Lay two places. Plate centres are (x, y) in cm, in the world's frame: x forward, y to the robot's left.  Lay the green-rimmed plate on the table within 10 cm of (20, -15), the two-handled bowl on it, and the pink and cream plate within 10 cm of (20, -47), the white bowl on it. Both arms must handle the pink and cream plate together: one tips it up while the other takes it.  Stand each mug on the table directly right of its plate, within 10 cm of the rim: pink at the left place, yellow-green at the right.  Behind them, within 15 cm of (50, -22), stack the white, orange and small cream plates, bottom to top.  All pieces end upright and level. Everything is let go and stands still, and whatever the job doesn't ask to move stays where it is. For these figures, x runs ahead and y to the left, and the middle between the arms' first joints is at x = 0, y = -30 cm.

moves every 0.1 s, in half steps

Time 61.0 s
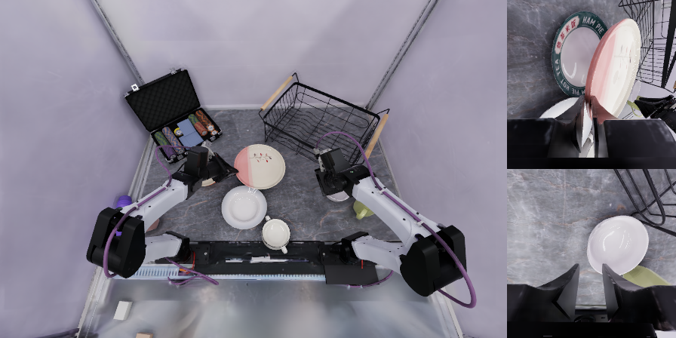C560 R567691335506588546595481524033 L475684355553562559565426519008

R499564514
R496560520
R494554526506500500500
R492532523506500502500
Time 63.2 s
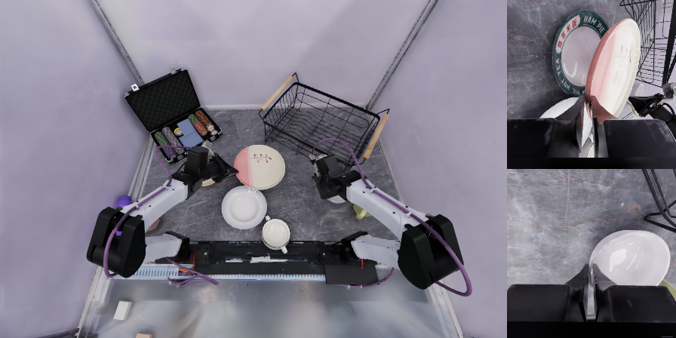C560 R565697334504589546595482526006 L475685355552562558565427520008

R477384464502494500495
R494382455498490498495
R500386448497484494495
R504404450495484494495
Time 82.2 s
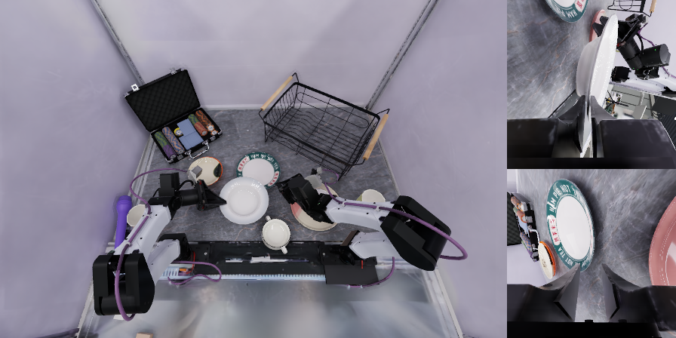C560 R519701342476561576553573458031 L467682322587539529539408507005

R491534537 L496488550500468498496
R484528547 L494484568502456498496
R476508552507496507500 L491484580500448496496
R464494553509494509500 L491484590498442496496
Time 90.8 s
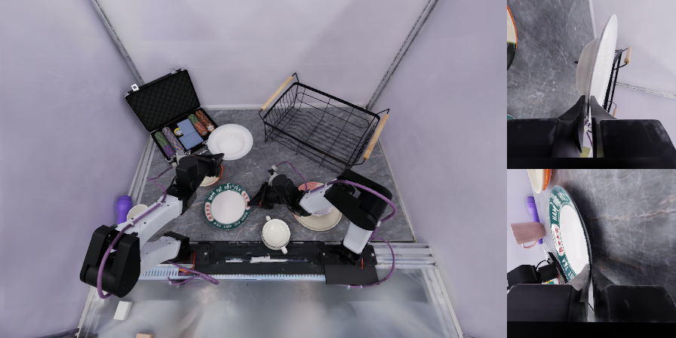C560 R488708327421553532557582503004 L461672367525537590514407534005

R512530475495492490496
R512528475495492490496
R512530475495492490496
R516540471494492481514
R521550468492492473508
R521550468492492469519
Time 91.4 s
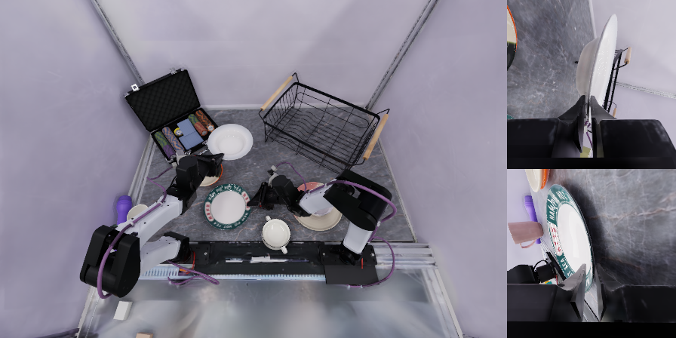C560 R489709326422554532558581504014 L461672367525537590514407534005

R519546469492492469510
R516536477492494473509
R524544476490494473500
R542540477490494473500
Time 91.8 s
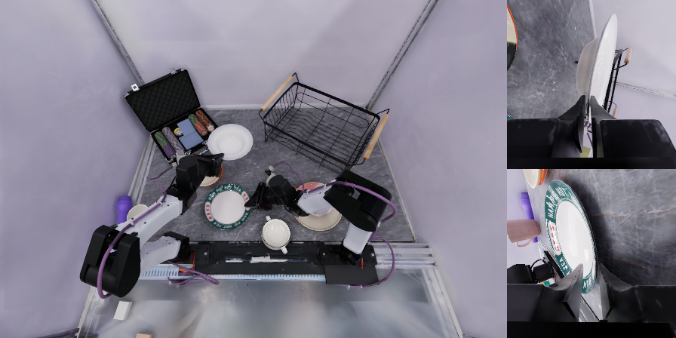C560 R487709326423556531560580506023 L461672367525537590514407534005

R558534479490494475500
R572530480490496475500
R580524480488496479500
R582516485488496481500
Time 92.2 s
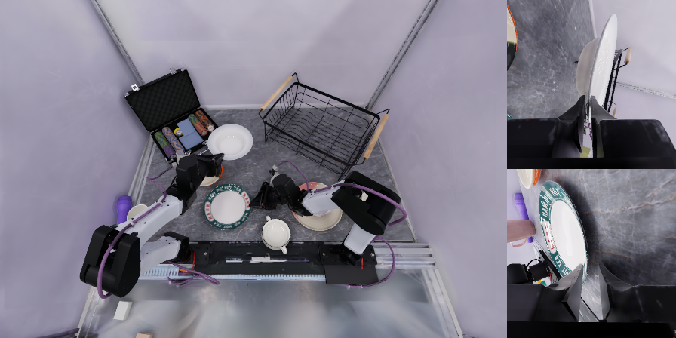C560 R493709326426559532563577505023 L461672367525537590514407534005

R578506482487494485500
R570482476487490487500
R565464469487488487500
R568460453488484475500
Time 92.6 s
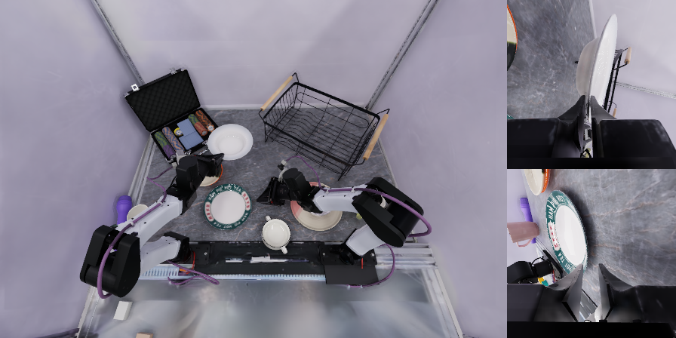C560 R500701328426558534564577506023 L461672367525537590514407534005

R573468440491480463500
R574490426494476451500
R577508420495476441500
R583528417497478434506
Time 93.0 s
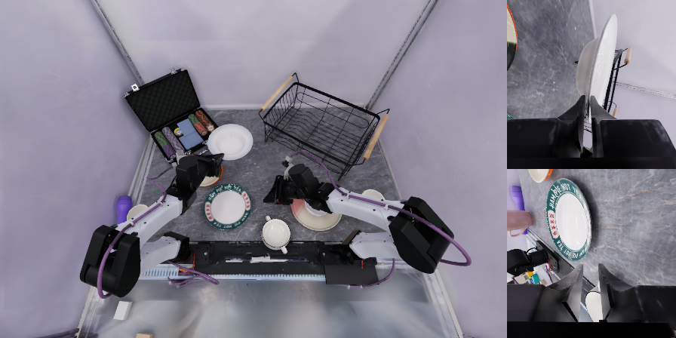C560 R507693323432566533572568514024 L461672367525537590514407534005

R585534413498476430506
R589528417502478428506
R591520423504478428500
R592516427508480428500
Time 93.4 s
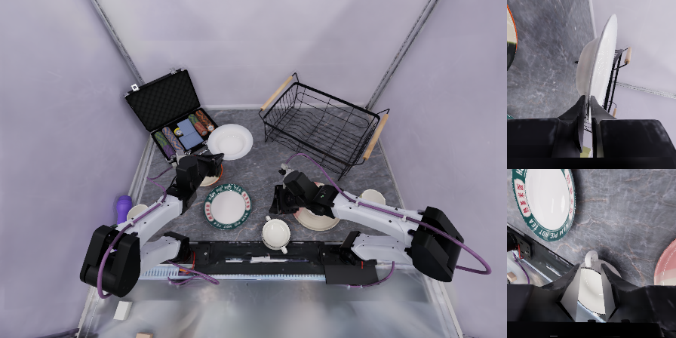C560 R513693314446579530584548526030 L461672367525537590514407534005

R596514432508480428500
R586516449505486442500
R584510455505488444505
R580504460506490448505
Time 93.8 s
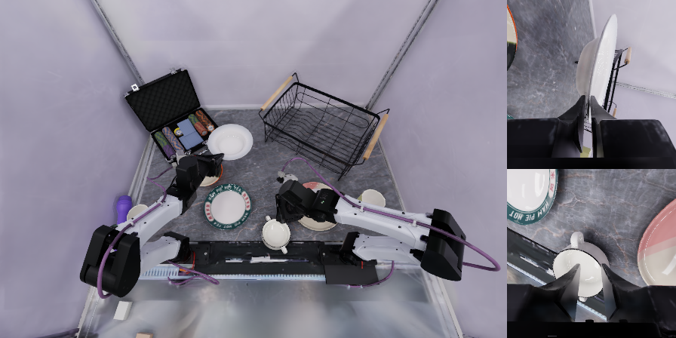C560 R520692308461586532590528534032 L461672367525537590514407534005

R569498462506490452500
R563490461510490455500
R563486461512490455500
R553484462513492459500
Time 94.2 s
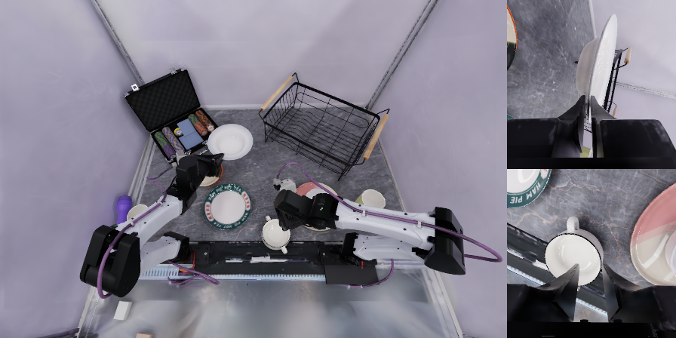C560 R522690303469588536589514543034 L461672367525537590514407534005

R549484468511498465500
R550494482506504470500
R551502492502506474500
R550508496500506476500
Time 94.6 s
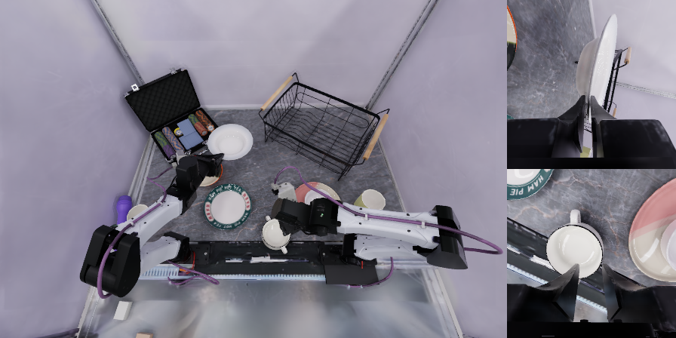C560 R522687300472587540589508545034 L461672367525537590514407534005

R547508496498504478500
R543508493498502478500
R543508493498502478500
R541508493498502480500
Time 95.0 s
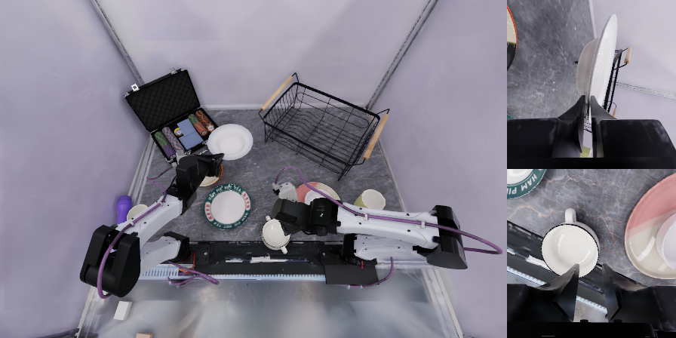C560 R524687301475588541590505544034 L461672367525537590514407534005

R535506493497502484500
R527506492497500486500
R521506494497500490500
R512504495497500494500
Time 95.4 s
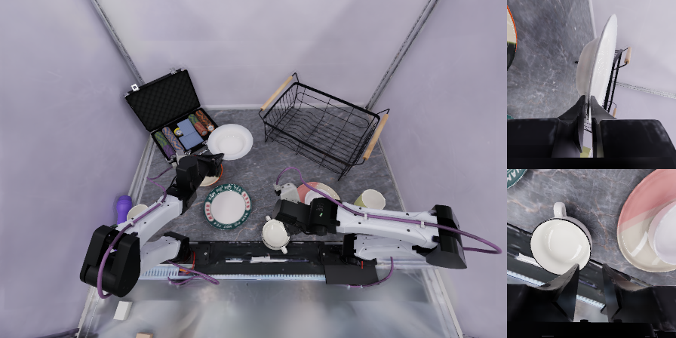C560 R527688300481590540590500543034 L461672367525537590514407534005

R506502497
hold
hold
R496500500
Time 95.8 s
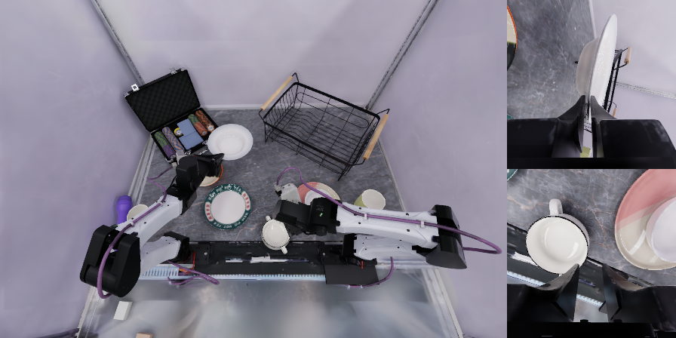C560 R528688300482590539590499543034 L461672367525537590514407534005

R496500500
R496500500
R496500500
R496500500
R496500500
R496500500
R496500500
R496500500
R496500500
R496500500
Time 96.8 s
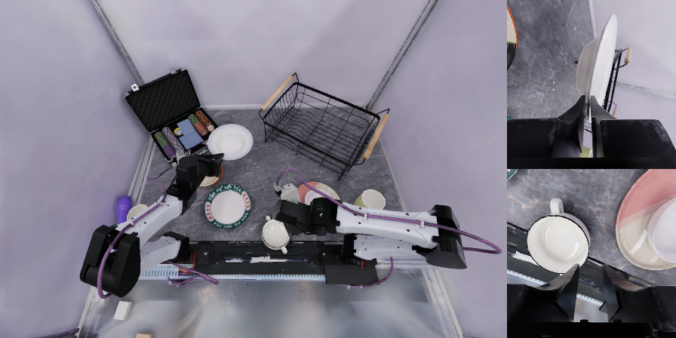C560 R528688299482590539590500543034 L461672367525537590514407534005

hold
hold
hold
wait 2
R498520504 L514514501498498502496
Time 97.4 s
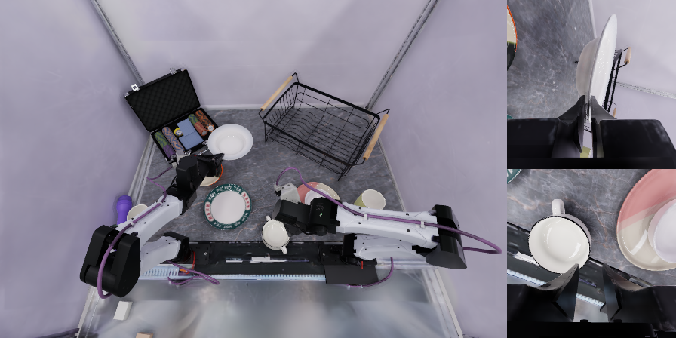C560 R528688300481590539590500543034 L461672367525537590514407534005

R497538508 L526526500496496502496
R497556510 L544548504492492503496
R501570508 L554562502488488505496
R503560508 L542554507490484503496
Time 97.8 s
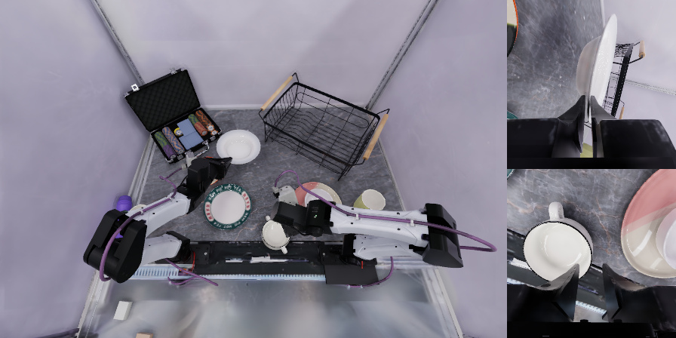C560 R527695300481590539590500543034 L470681366526543587518410539005

R499554510 L537552511492478503496
R497550512 L535542519496476502496
R501548510 L532528523500476500496
R505536506 L530528525502478498496
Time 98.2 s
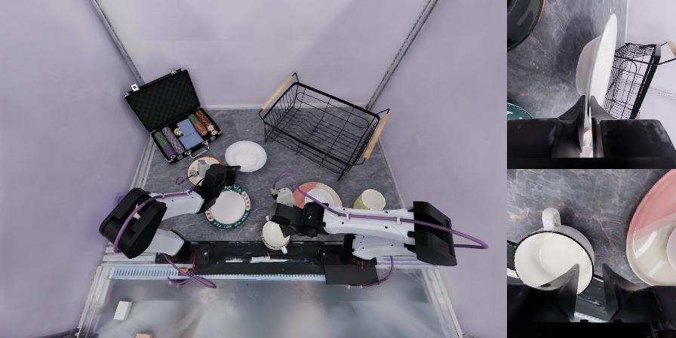C560 R525701301481590539591501542034 L476694364520551583521415547005

R506522504 L523518532506480495496
R508512503 L517512538511482493496
R512512501 L515514535511484493496
R514514501500496494500 L510512529510486495496
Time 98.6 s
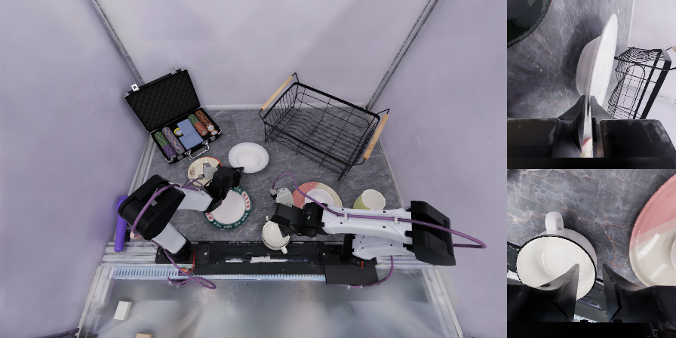C560 R524701302479589539590502543034 L479699366517550585518413547005

R516514499500496494500 L506516521506490498496
R516512499500498494500 L501514512502492502496
R512508499 L498514506498492504496
R504502500500500498466 L494518500495494508496
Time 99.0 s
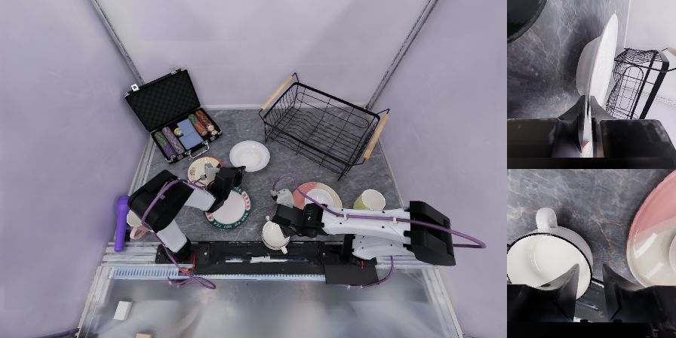C560 R526703302481590539590500544029 L480700368518547587515412545005

R502500502500500500466 L492524497491494509496
R502500502500500500477 L492528495491496509496
L491530493489496511496
R500486500500500500495 L491530493489496511496
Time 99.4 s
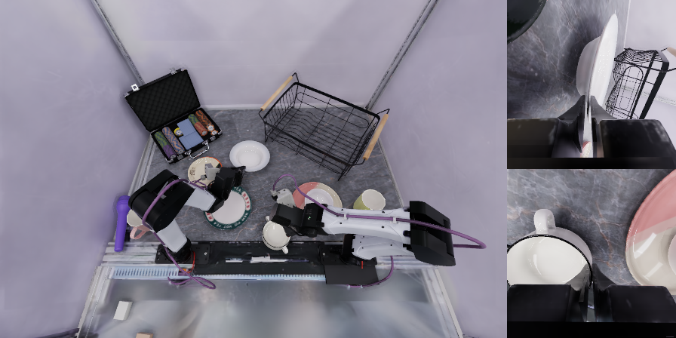C560 R526703302481590539590500544005 L480700368518546587515412544005

R500474500500500500495 L491530493489496511496
R500450500 L491530493489496511496
R500428500 L491530493489496511496
R492416501 L487542489481496514514
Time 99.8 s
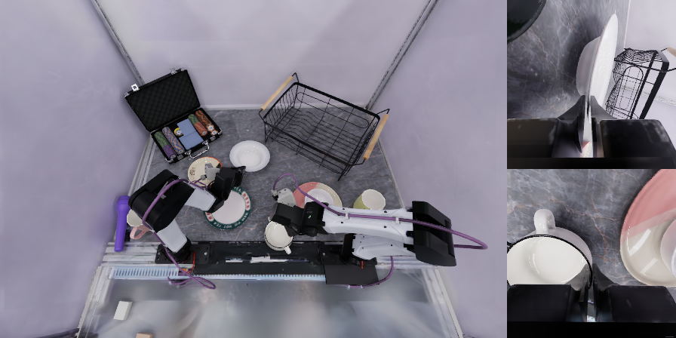C560 R528700301484591538590497544005 L480700368518547587515412544005

R486412505503502508495 L483556485474496520507
R488436503503502508495 L485562485468496523522
R494458502 L485560487464496523513
R494472502 L485556489464496521523
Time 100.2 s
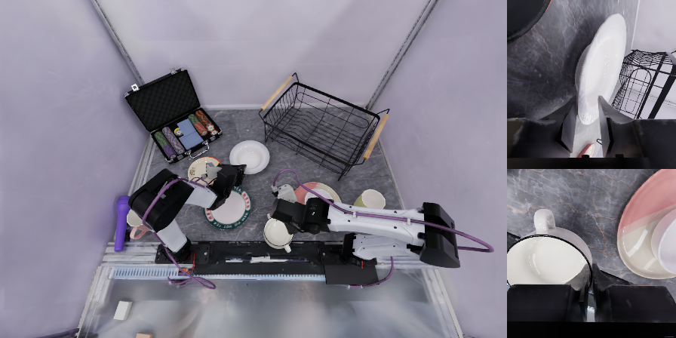C560 R528694302484591538590497544005 L481702369516552584518415550029

R492472503502502506495 L483558485464498521512
R486472503503502508495 L478558478468498519508
R484474505503502510495 L478558472470498518500
R486480505503502508495 L471546460475498516500
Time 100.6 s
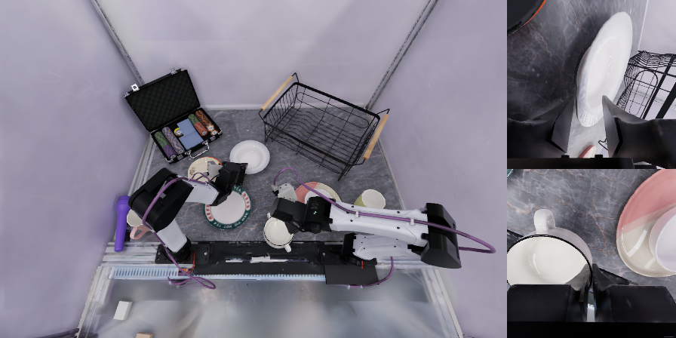C560 R527691302482590539590499544005 L482704369514557581520418554039

R492490501 L468534451477498516500
R496498502 L465522441479498514500
L457512432483498515500
L458510426483498513500
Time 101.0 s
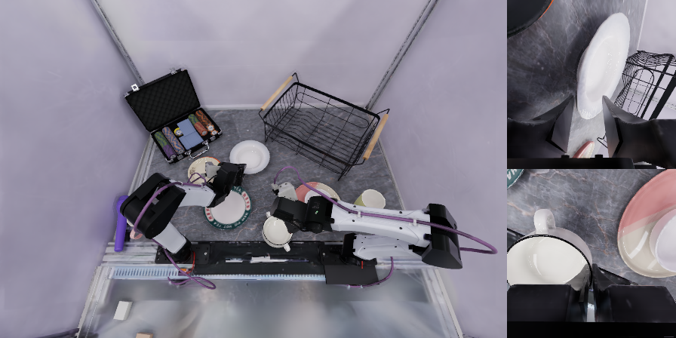C560 R526690302481590539590500544005 L480700366515557581519418554039

L458512424483498515500
L461500435485496513500
L463492443485496513500
L464492451485494515500
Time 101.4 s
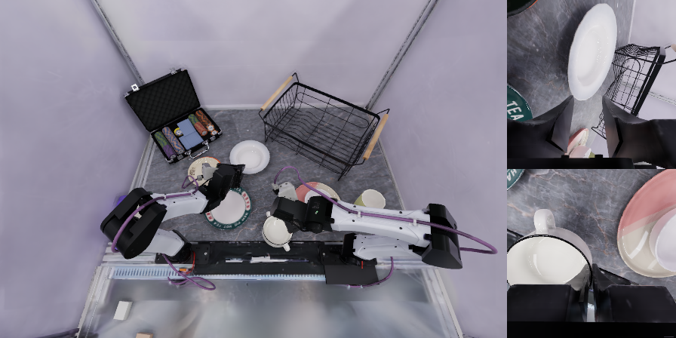C560 R526690302481590539590500543005 L480691361518554582516416552039

L463508457483494517500
L465520461482494519500
L469520467483494517500
L472516472485494515500
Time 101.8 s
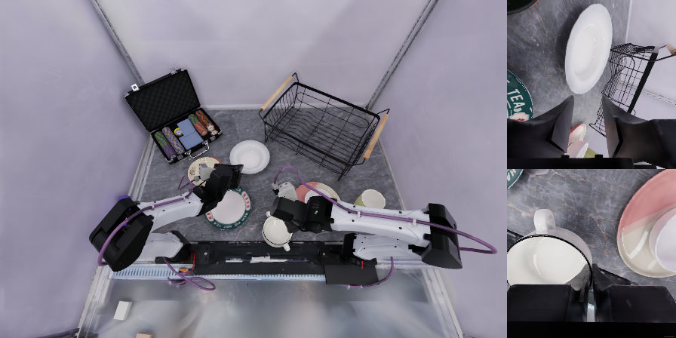C560 R526691302481590540590500543005 L478688358517555582516416553039

L476512476487496515500
L478508478489496513500
L480506480489496513500
L482506480491496513500
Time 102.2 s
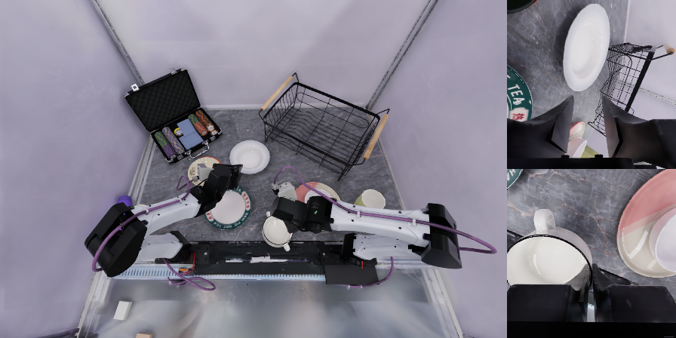C560 R526691302481590539590500543005 L478686357518554582515416552039

L481506482491496513500
L481512482489496513500
L479518484489496513500
L479520484489494515500
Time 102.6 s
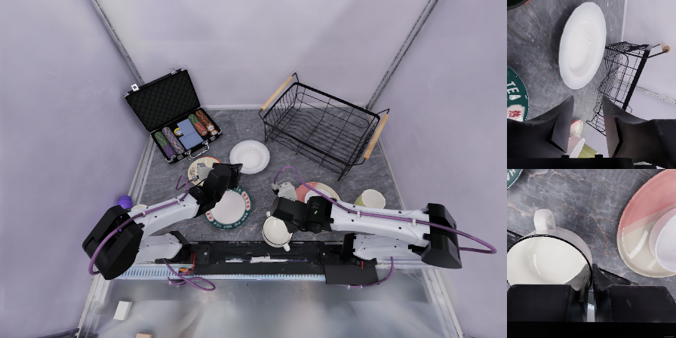C560 R526691302481590539590500543005 L478684357518554582515416552039

L479522484489496515500
L479524484487496515500
L479522486489496513500
L481522486489496513500
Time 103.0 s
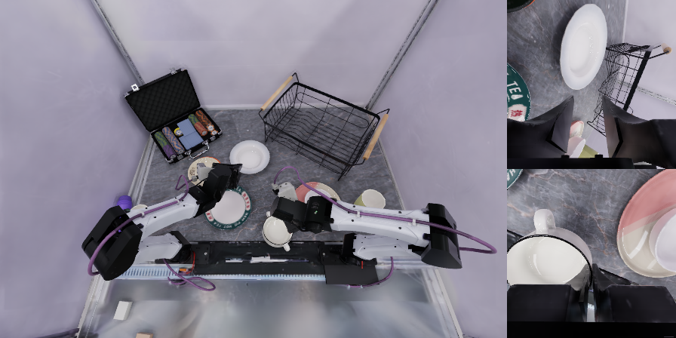C560 R526691302481590539590500543005 L477684357517555582516416552039

L483522487489496511500
L487524487489498511500
L491520489491500507500
L493516491494500505500
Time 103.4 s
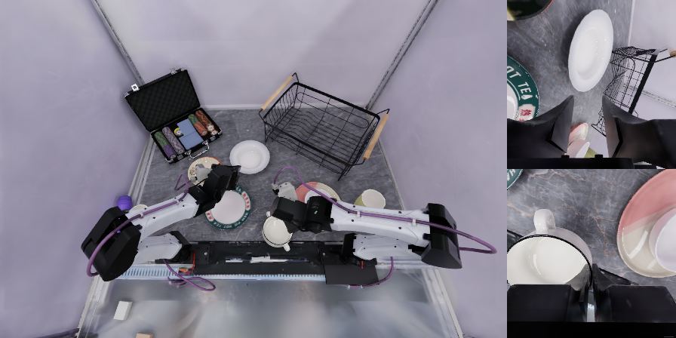C560 R526691302481590539590500543005 L476686356513558580518419556039

L496508496
L498504498
hold
hold
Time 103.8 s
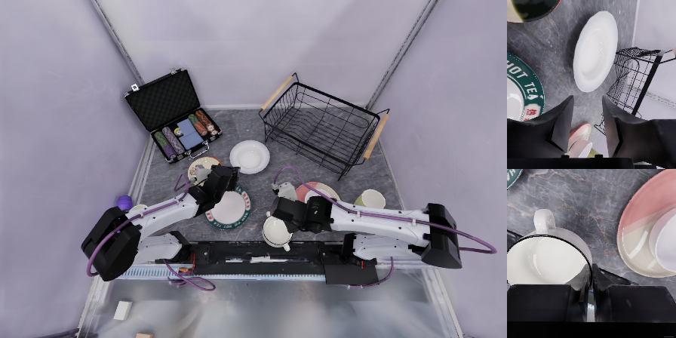C560 R526691302481590540590500543005 L475687355512560579520420557039

L502498502
L502498502
hold
hold
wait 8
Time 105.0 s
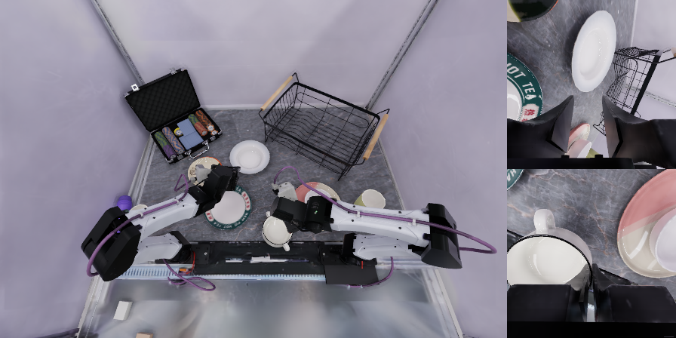C560 R526691302481590540590500543005 L475687355513559580519420556039

hold
hold
R483490509500502500495 L480506494
R464478519500506500495 L461510491498502502500
R441468533500510500495 L437518483496504504500
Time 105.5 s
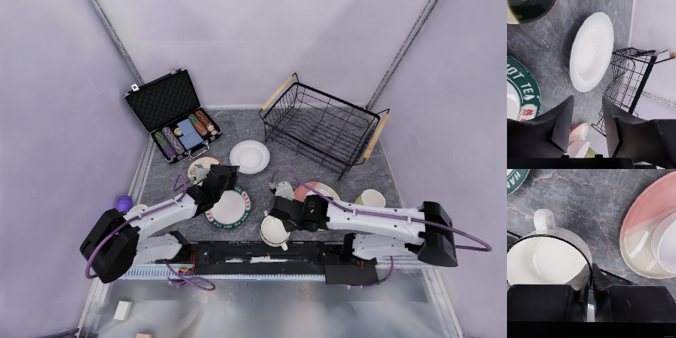C560 R523690303482590539590499543005 L473685356513558581517419556039

R430458540500514502495 L420530475493508507500
R436460545500518500495 L418540467491512509500
R440470545500518498495 L421546463487516511500
R442480543498518496495 L423552458485518513500
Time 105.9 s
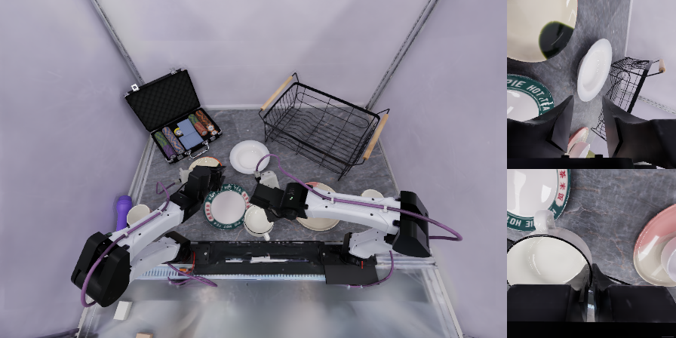C560 R509684310481589541592502538005 L459685355511557582516418555039

R442486545498518496495 L425556456483520515500
R463490531498514496495 L451554456483520513500
R463490533500514496495 L454556454483522513500
R461492535500514496495 L452556454481522510500
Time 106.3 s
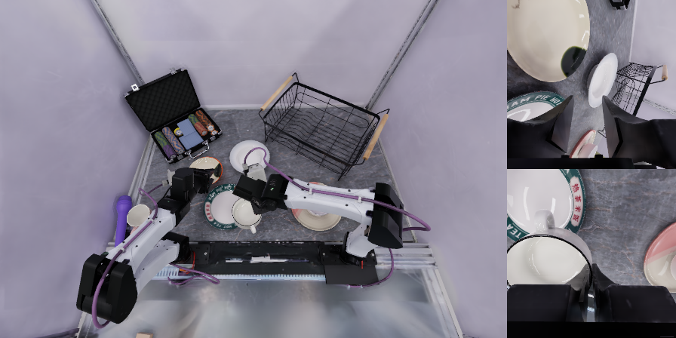C560 R499683316484589542594501534005 L448688353511559580520420556039

R444490544498516496495 L436558451481522510500
R459494537500514498495 L453552456483520509500
R463502535498514498495 L464552453483524507500
R463508535498514496495 L466552451484526505500
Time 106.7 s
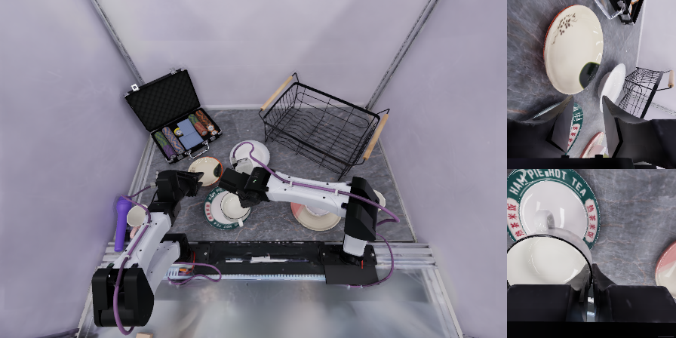C560 R489684321485589542596502530005 L437691351509561578524422558039

R446512544498516496495 L450552452484524503500
R449536540500514498495 L450550454484522503500
R469558532500514496495 L470548455484526501500
R493552517500510496495 L493540461486526499500
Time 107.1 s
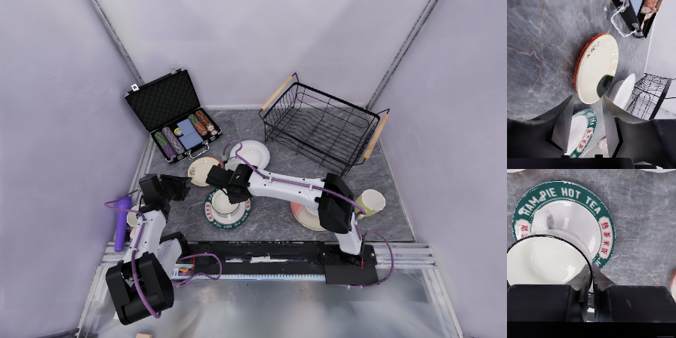C560 R480690326489590542597500525005 L424695347507566575526426562039

R497552516500508498495 L510526471492524497500
R499552514502508502495 L520514480494520498500
R503552510502508502495 L521510484496516496500
R509554507500506500495 L517512483494512496500
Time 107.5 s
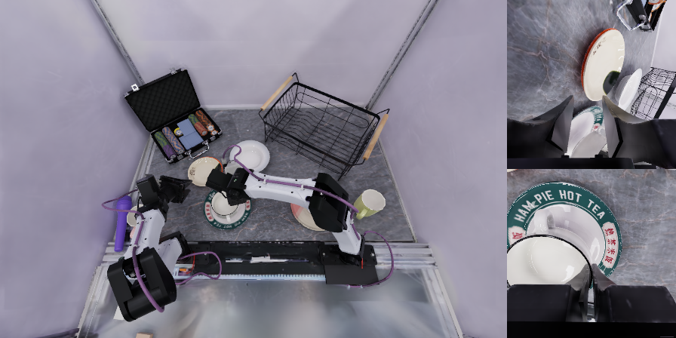C560 R479697327489590543597501524005 L425696346511567574530427561039

R509540507 L515510485494510496500
R511524507500504498495 L515510487494510496500
R514516505500504496495 L513510489496508496500
R518518503498504494495 L509508493496504496500
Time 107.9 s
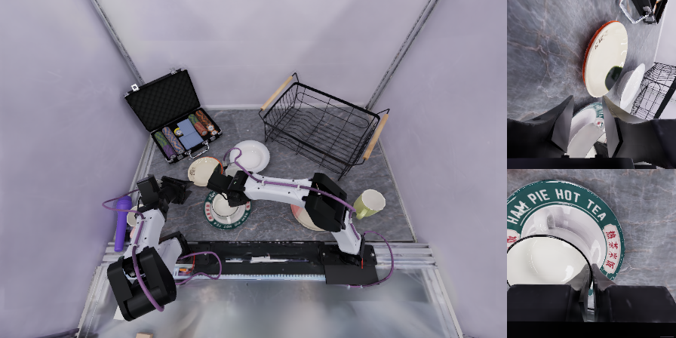C560 R478700327489590543597501524005 L426697344515567572532427561039

R520520502499504492495 L504504494
R522520500499504492495 L502504496
R522516502499504492495
R520512502498504494495
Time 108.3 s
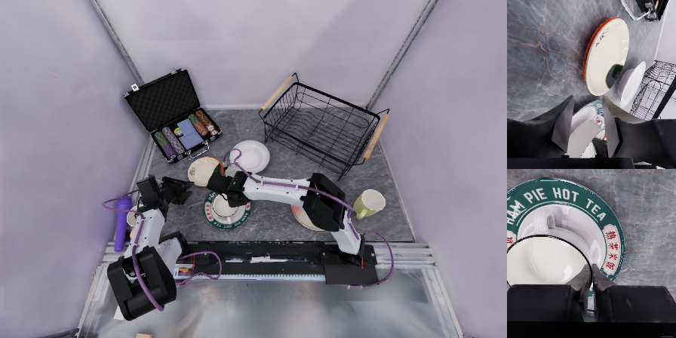C560 R479702327490590542597500524005 L427697344516568572531428561039

R524516500499504492528
R530520498497504490528
R530504496497504490524
R532488497497504488500
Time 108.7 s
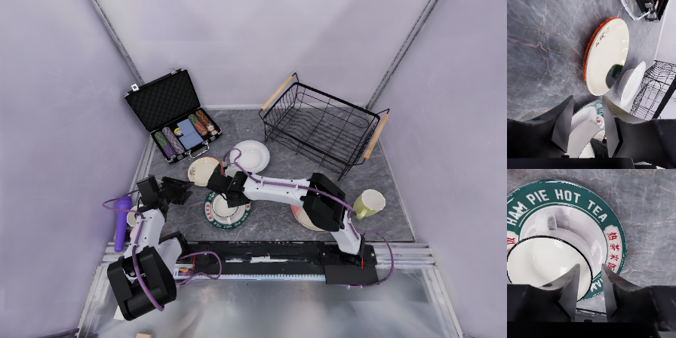C560 R478702327489590542597501524032 L427697344516568572531428561039

R532472497497504488500
R532456497497502488500
R532440497497502488500
R537434495497504488500
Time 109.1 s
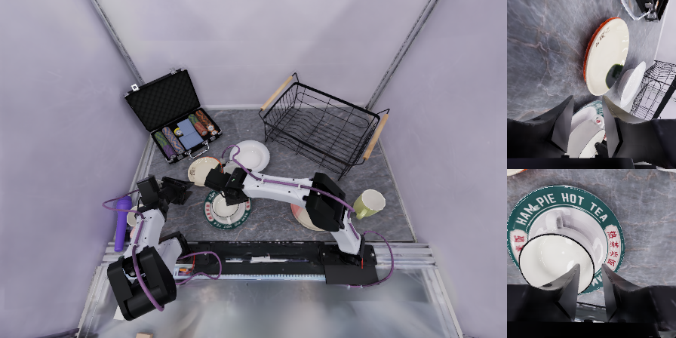C560 R477696328489590543597501524032 L427697344516568572531428561039

R559426493497506490500
R581422493499508492500
R585438491499508492500
R603450492498510494507
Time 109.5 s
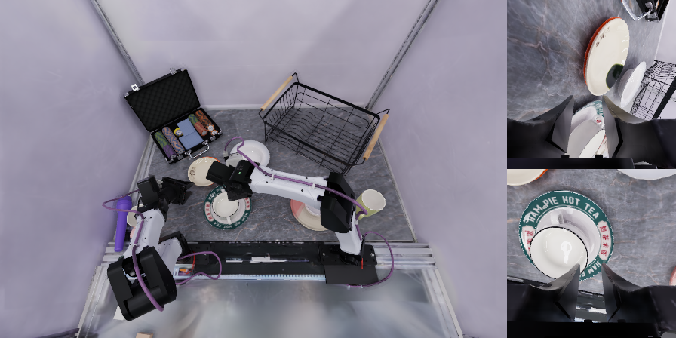C560 R481684328487589544597504522032 L427698344516568572531428562039

R615472489498512494507
R630490487498514494506
R597492492500512498500
R585484497504512504505
